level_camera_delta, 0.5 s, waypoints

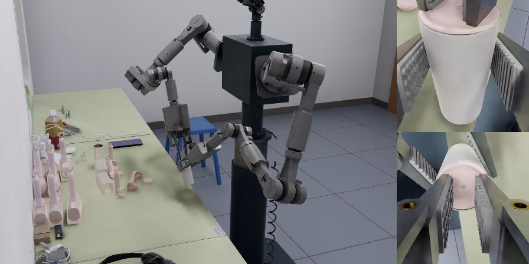R -61 707 1672, 16 97 -20, -98 13 -16, 16. L -50 750 1660, -47 67 57, 78 0 63, 41. Base. Camera 846, 0 34 94, 100 0 0

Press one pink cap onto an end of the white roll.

R497487504500500500502 L496488505503500502489 B500500501
